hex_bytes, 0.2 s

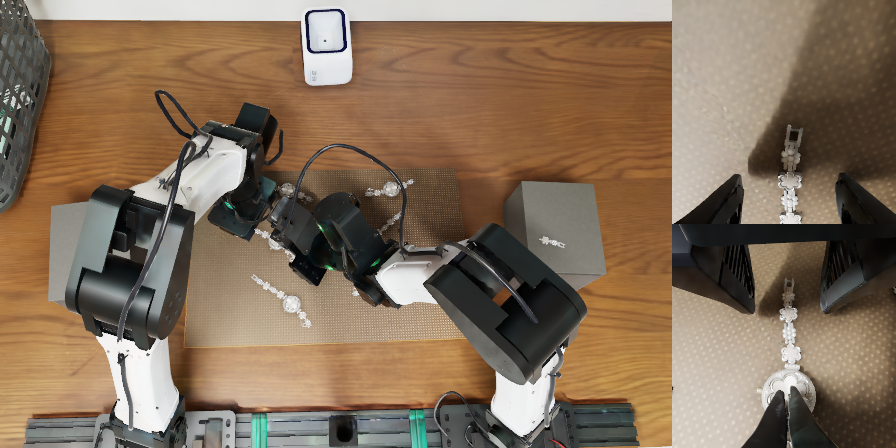R -60 880 304, -71 62 34, 45 2 89, 2. L -118 880 338, -1 100 -3, 45 3 89, 43. Camera 903, 3 93 36, 100 -3 0

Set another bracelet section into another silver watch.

7EE8017FC80F82C803FAD7FD7FF8077F280E7FD8E7
